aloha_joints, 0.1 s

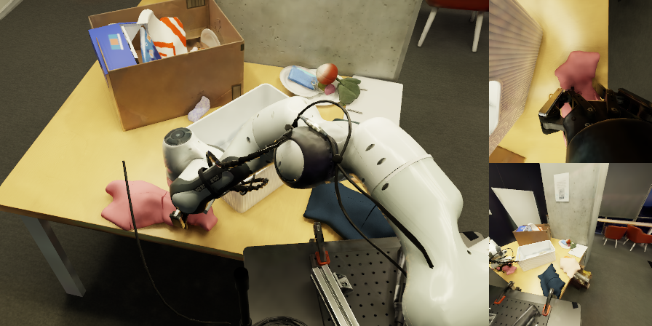R joints 26 79 22 -68 -35 141 -5, 518 482 29, 1 1 -100, -90 43 0, 59. Camera -291 347 1153, 67 -3 -74, -4 -100 0
[0.459, 1.376, 0.377, -1.178, -0.618, 2.462, -0.092, 0.66]

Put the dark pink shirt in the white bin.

[0.393, 1.161, 0.423, -1.394, -0.608, 2.441, -0.078, 0.21]
